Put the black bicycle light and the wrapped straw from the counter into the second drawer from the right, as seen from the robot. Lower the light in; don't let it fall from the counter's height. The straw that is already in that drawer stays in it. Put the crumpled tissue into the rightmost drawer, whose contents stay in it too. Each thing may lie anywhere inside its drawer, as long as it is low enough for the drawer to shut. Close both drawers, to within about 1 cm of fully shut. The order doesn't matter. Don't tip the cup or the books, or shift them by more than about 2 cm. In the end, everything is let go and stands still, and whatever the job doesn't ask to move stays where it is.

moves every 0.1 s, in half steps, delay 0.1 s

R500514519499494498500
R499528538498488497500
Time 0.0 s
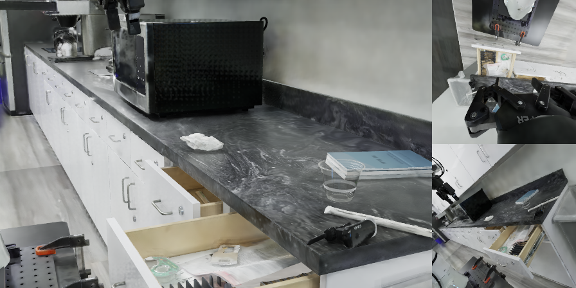C514 R456510497510599513447494584087e336464453

R499546561497482495493
R499558575496476493493
R498562583496474493494
R497564584496474493496
R497564584496474493500
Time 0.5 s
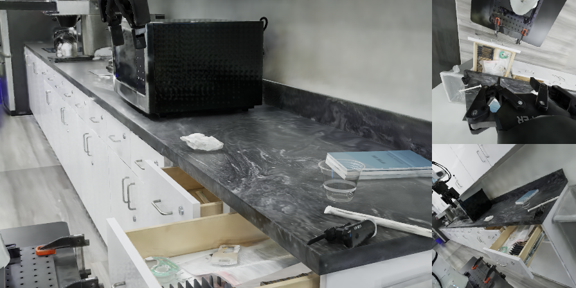C514 R456518508512599511438499578079e338463451

R497564584498474492500
R496546563499480494500
R495546561499480494495
R497548565499478494495
R497554576499474494495
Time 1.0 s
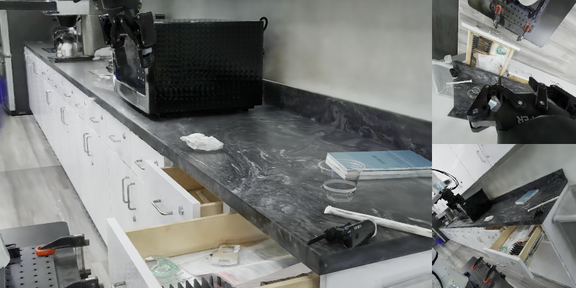C514 R456527521515598510428504570072e343460451

R495544561498480497500
R496548563498480497495
R498550567498478497495
R497556576497476495500
R497546560498480497500
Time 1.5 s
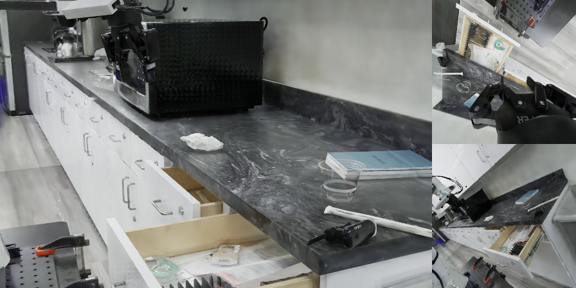C514 R456536532518598509420509560065e349456454

R496548563498480497500
R498550567498478497500
R496554575497476495500
R496544559498480497500
R498548562497480495491
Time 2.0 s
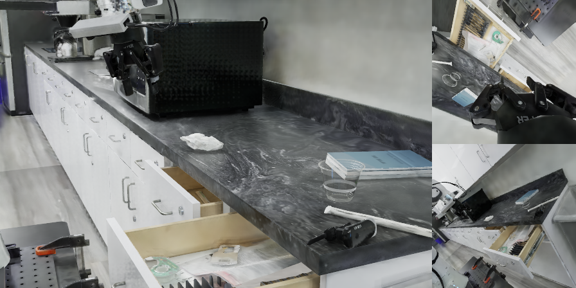C514 R455544545519598510414512549065e357452459

R501550564497478495491
R502554573496474493492
R502542557494480494500
R503544559494478494495
R506546564493476492495
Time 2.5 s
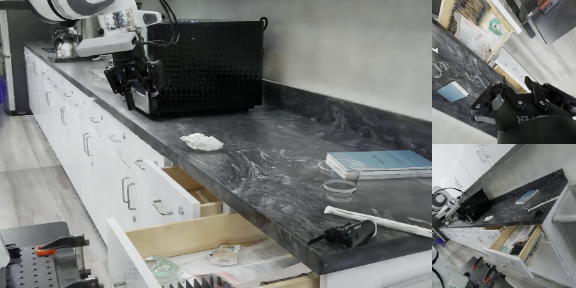C514 R454554556521597511409515539056e366448467

R508552575494474490495
R507542559493480492500
R506550560494480494495
R507554561494478494495
R505564567495476491500
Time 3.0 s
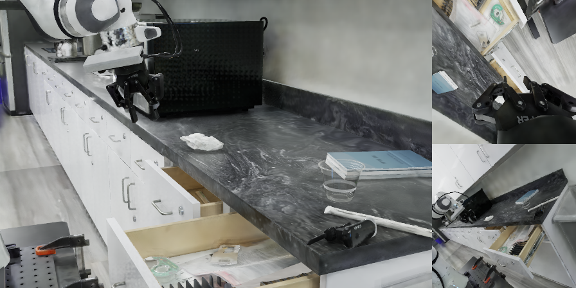C514 R454563566523597511405520525048e375446476

R506550552496482493500
R505558551495482491500
R507562550496480489500
R507566550494480487500
R503572547495478484493
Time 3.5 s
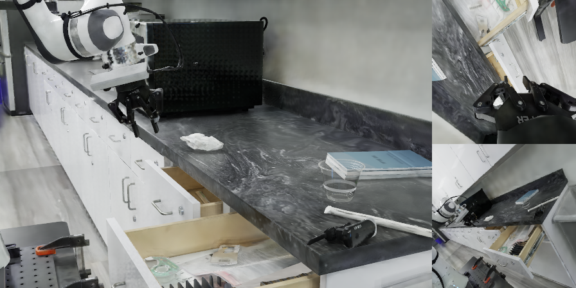C514 R453575576528595511404527509046e387447487

R502574546498478480493
R501574541498478478492
R499574538498480478500
R498578536500478477495
R500580535500476477500
